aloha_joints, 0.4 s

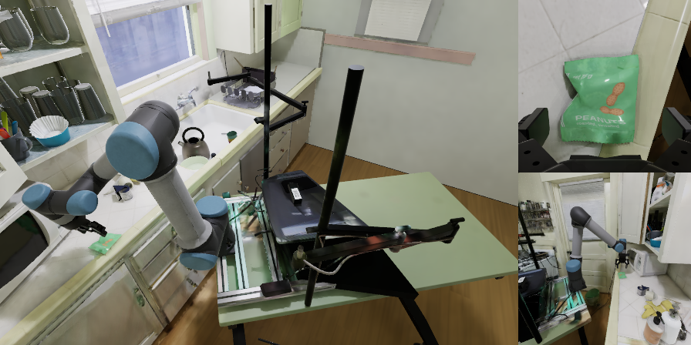R joints -197 -78 119 -125 -105 95, 465 -65 95, -16 -22 -96, -93 37 7, 85. Camera -62 674 954, -13 -75 -65, -99 17 0
[-3.433, -1.362, 2.070, -2.187, -1.828, 1.663, 1.00]

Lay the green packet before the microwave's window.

[-3.425, -1.329, 2.075, -2.213, -1.841, 1.727, 1.00]
